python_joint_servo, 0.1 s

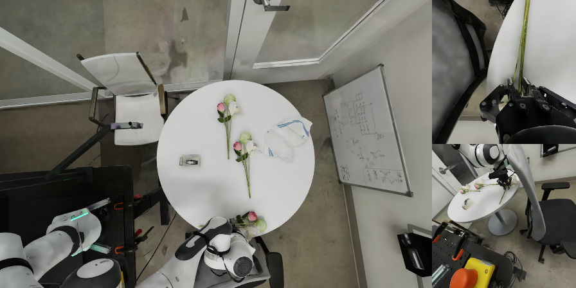R joints -6 63 -2 -83 3 145 -11, 675 -87 19, -2 2 -100, -2 100 2, 31. Camera 622 292 961, 0 7 -100, 100 -8 0
arm.servo_j([-0.110, 1.095, -0.031, -1.455, 0.052, 2.533, -0.198])
arm.gripper.move(0.031)

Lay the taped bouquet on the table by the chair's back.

arm.servo_j([-0.097, 1.104, -0.046, -1.448, 0.049, 2.552, -0.172])
arm.gripper.move(0.000)
